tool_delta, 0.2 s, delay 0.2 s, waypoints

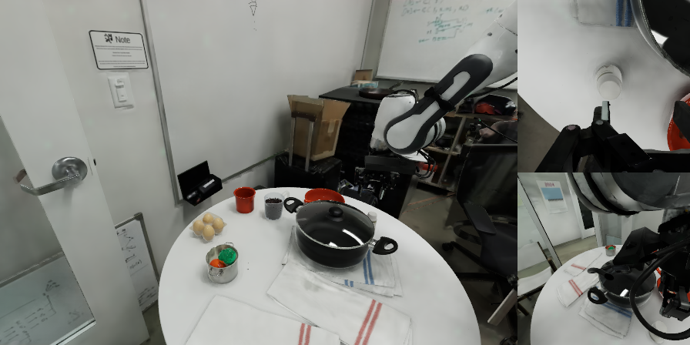R 397 464 747, -1 100 2, -96 -1 26, 64. Camera 617, 0 45 89, 100 -1 0

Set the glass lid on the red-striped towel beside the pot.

R557542457502502480505
